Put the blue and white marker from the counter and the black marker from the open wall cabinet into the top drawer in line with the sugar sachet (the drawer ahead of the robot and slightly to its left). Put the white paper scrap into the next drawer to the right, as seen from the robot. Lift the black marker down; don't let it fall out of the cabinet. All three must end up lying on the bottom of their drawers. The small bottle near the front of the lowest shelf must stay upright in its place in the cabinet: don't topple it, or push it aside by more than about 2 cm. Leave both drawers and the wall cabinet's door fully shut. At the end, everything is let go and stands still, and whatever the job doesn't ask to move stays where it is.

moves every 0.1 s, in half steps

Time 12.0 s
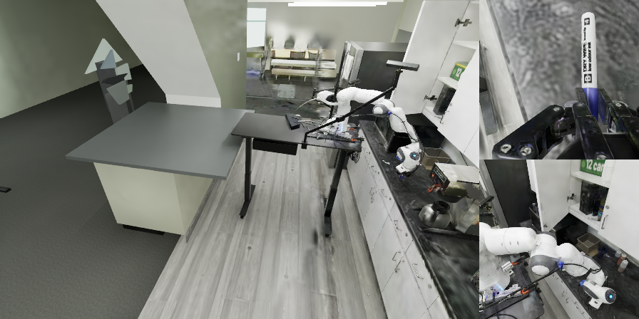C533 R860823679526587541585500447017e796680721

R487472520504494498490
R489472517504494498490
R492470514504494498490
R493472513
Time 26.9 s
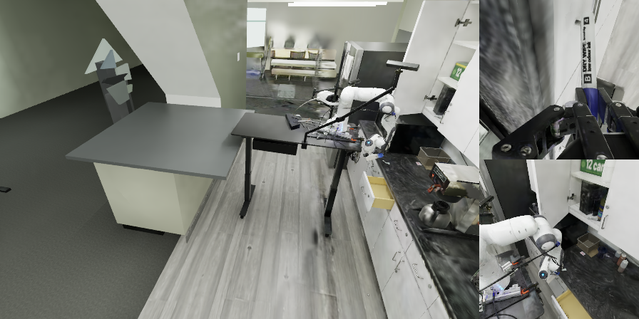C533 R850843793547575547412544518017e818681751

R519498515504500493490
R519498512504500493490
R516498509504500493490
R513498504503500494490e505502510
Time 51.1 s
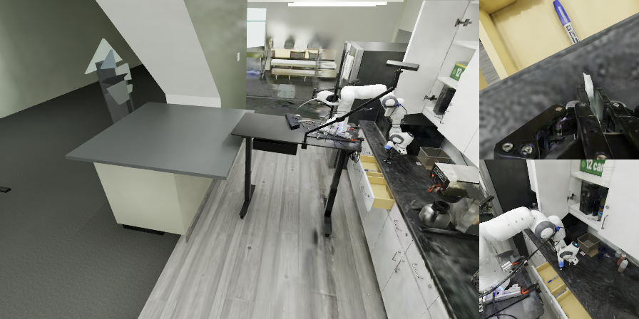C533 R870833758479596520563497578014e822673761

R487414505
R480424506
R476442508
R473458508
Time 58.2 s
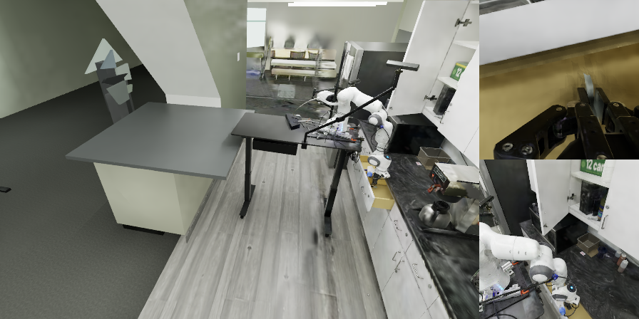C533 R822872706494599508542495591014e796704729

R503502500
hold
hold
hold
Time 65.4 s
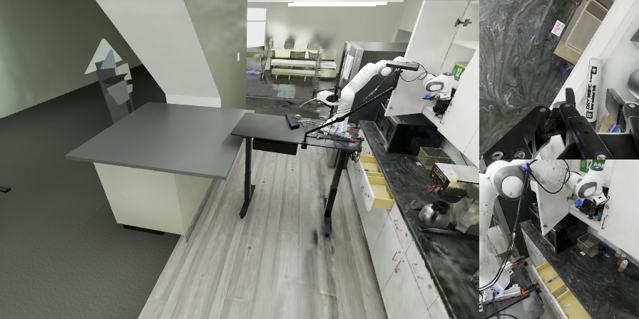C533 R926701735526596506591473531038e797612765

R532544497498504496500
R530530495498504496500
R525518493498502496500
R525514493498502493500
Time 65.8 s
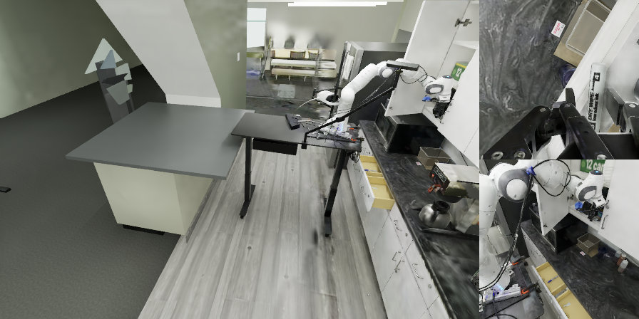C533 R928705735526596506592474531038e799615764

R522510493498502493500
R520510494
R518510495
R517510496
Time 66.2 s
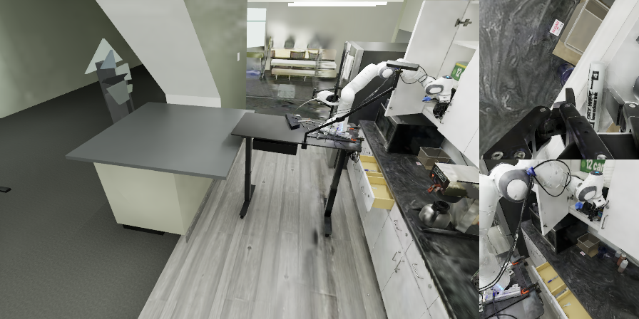C533 R929706735527596506591473530038e800615764

R517512496498502496495
R514512497500502497495
R510508498499500499464
R508504497499500499467
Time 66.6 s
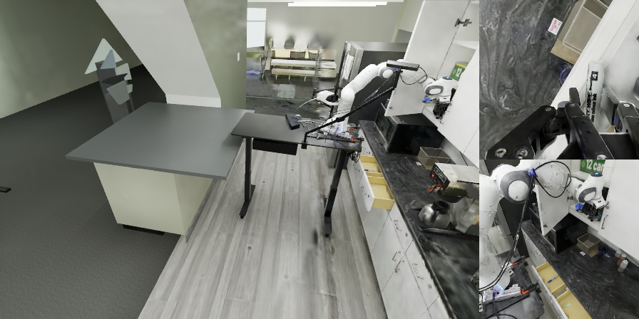C533 R930707735527596506591472530024e800616764

R508500497499500499471
R507500498499500499481
R506500497499500499485
R506500497499500499485
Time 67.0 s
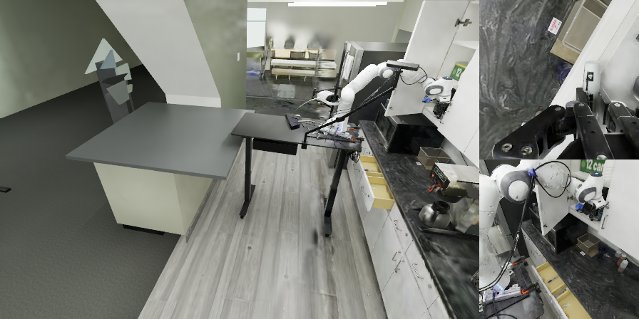C533 R930707735527596505591472530016e800616764

R506500497499500499485
R506500497
R506500497
R506500497
R506500497
R504496498
R504492498
R501480501
R497466503
R489440503
R478416504
R468404506
R452410508
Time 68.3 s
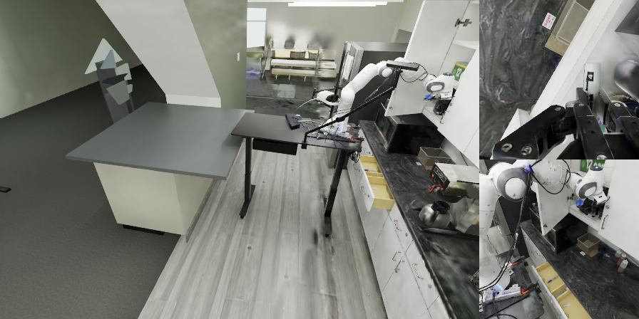C533 R931698734530595504590470531016e798613765

R448432509503500506490
R451454509505500507490
R455478510505500507490
R461494510505500507490
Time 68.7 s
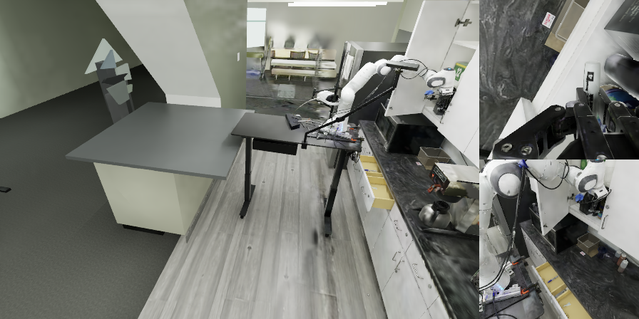C533 R929690734530595503590470531016e795610766

R464500510505500507490
R465500511505500507490
R465498511506500505490
R467498513504500504490
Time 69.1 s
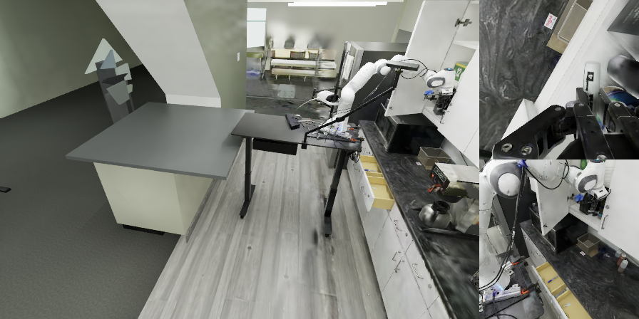C533 R928691734529596504591471530015e795610766

R471496511
R478494509
R488496508
R495498506
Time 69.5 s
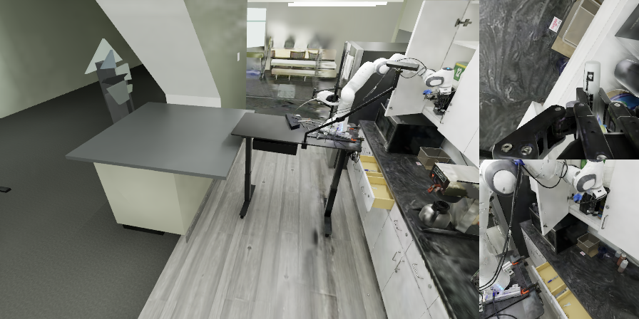C533 R924690735528596504591472530015e792608767

R502500504
R504502504
R507502501
R507502501
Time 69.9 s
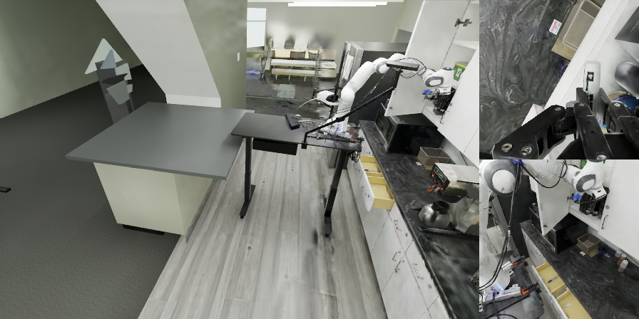C533 R923690736528596505591472529015e792607767

R507500498
R507502498
R507502498
R507502498
R507502498
R494502500
R482502502
R454504506499498501490
R425504510496496502490
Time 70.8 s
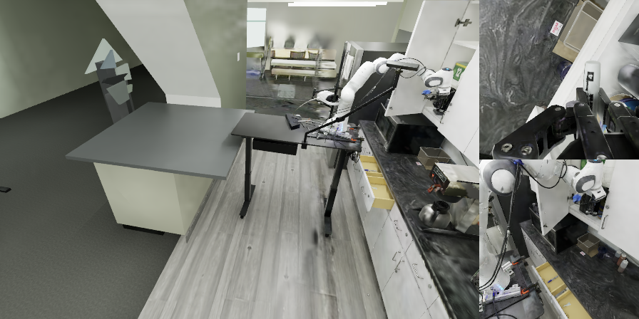C533 R922691736527596506591472530015e791607767

R425498510
R411502505493492502490
R401510498489486506490
R409514495489486506490
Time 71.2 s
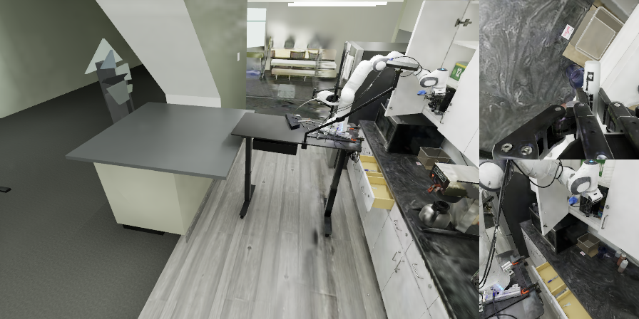C533 R912693737525597505590475535015e784602769

R409526481483480509490
R410534468476474514490
R424532468478476512490
R425536463476472514490
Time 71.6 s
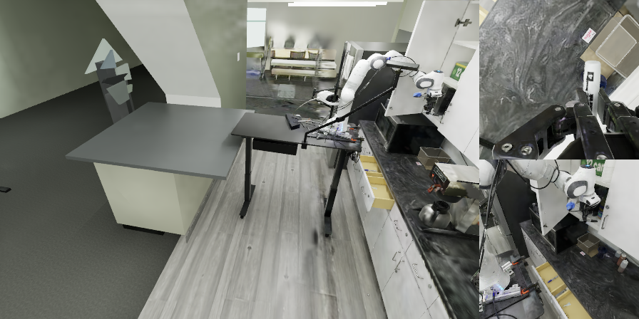C533 R901698734519598501587483547015e780599770

R422538461474468517490
R432530465476472514490
R429532465476470514490
R426534462475466515490
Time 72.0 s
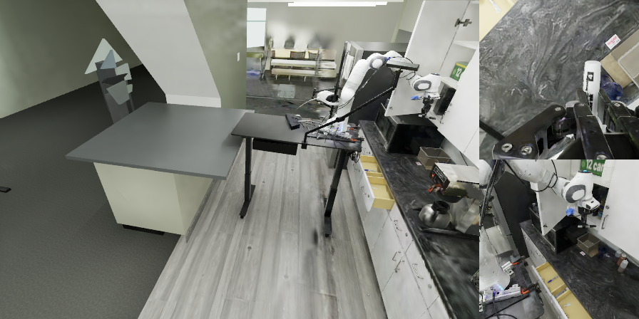C533 R892705730511599495580495560015e779599770

R436526466478470512490
R432532467478468515490
R426536465477462517490
R439526471481470512490
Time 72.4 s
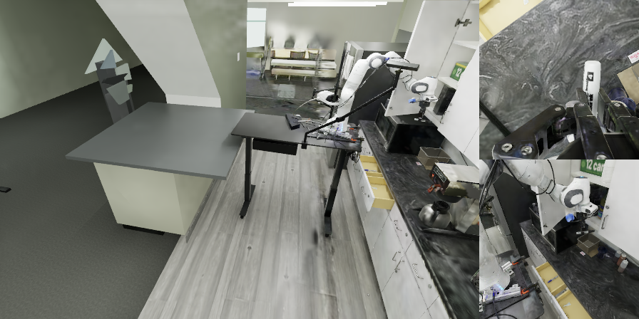C533 R883711726504599488569506572015e777598770

R437530471481466515490
R431534469481462518490
R445522474483470512490
R442528474484466515490
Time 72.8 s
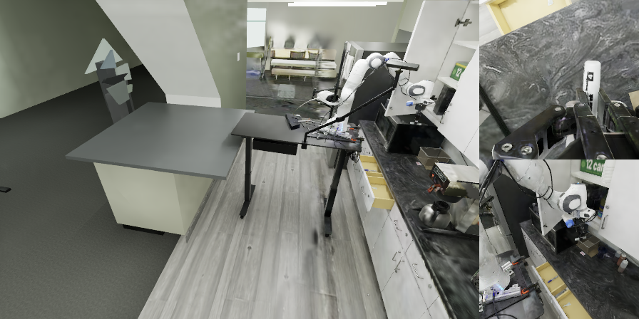C533 R875718723498598482556516582015e777598770

R435532473482460516490
R428540472482454519490
R424546473482450522490
R424548476485448522490
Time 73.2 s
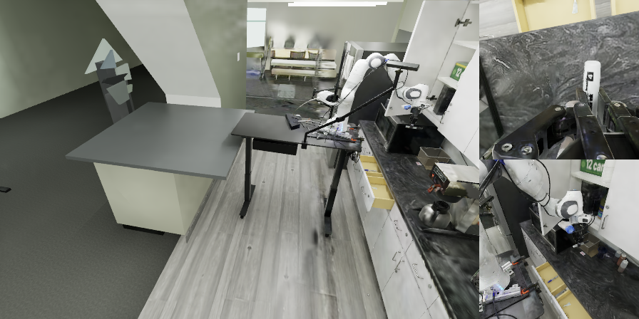C533 R866725720492596475534527590015e777598770

R428550477485448522490
R433550481488448522490
R437552483488446522490
R441556484491446522490
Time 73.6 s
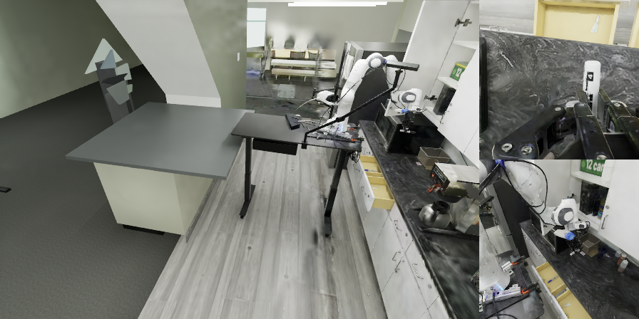C533 R855734719487594468507534594015e777598769

R444558487492446523490
R447562489495446523490
R452564491495446523490
R454566493498446523490
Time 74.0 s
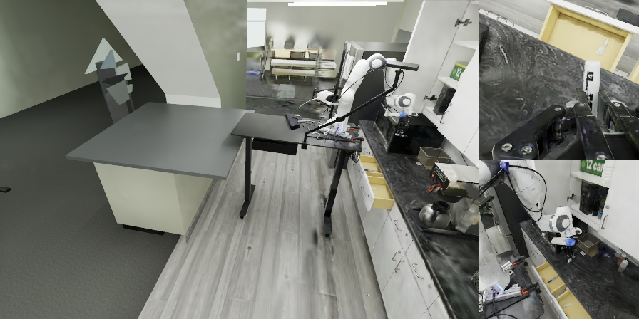C533 R847743718484591462478534591015e779599768

R457566496499446521490
R460568499501446523490
R462568500501446523490
R465570503504446522490
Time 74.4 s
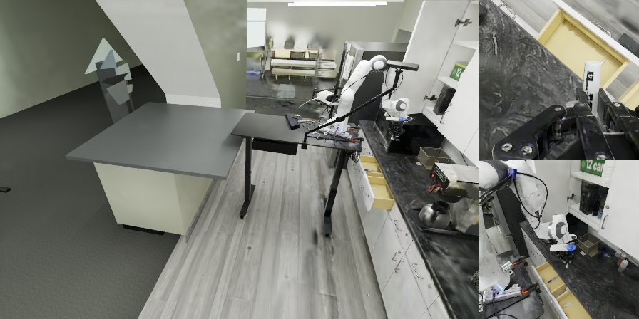C533 R840753719482590459451528583015e783602766

R468572506505446521490
R471574508505446521490
R471574511508446521490
R475578515508446521490
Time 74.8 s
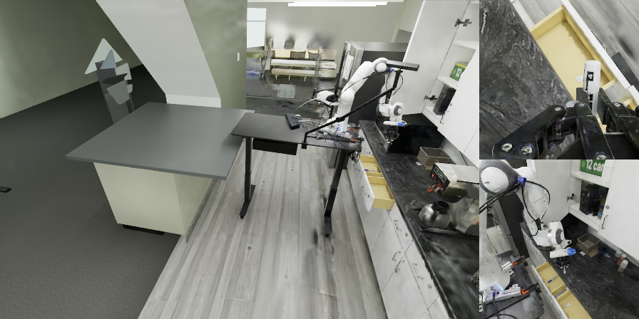C533 R834764722482589458429518568015e789606763

R478580518509444519490
R481582521509444519490
R485586522512444519490
R491590524512446519490
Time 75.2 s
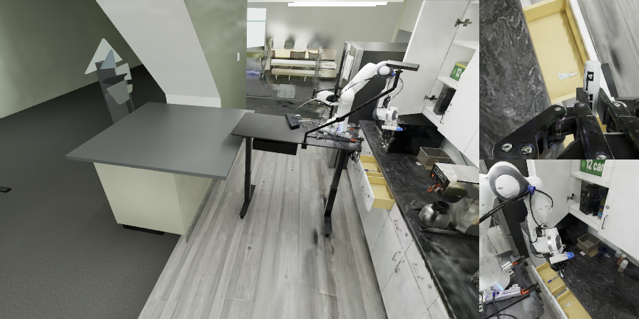C533 R829776726483590459412505547015e796613760

R498592523512444517490
R504596525512446517490
R505600527513446515490
R511578518509458511490
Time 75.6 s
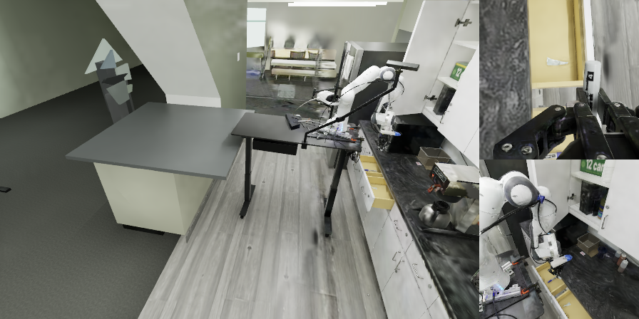C533 R827788732485591462403494525015e803621758

R513580518509460508490
R516582521510458507490
R515574519509462505490
R515580522509462505490
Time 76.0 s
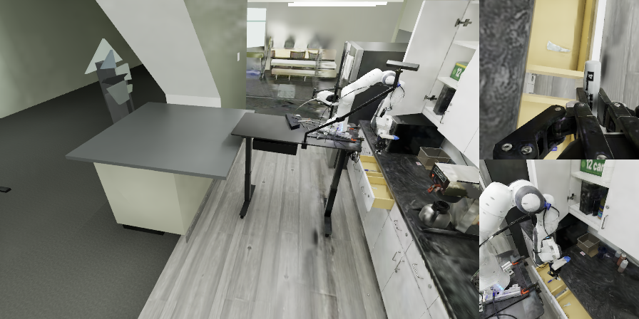C533 R828799736487592464401489507015e810631758

R518586525510460504490e544580497
R519586526510460504490e541582497
R524592530511460502490
R525596534510462501490
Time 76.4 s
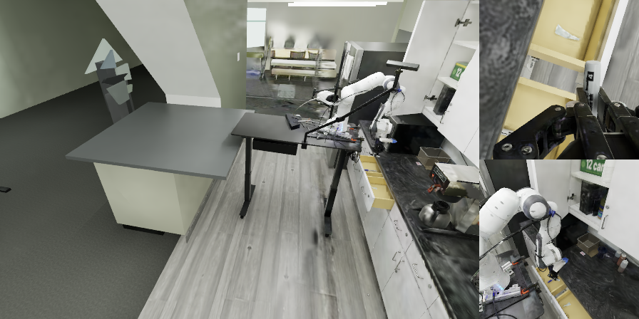C533 R829810740490594466402486488015e815641757

R530600538510460501490
R525578529508472500490
R528578529507472498490
R531580528507472495490
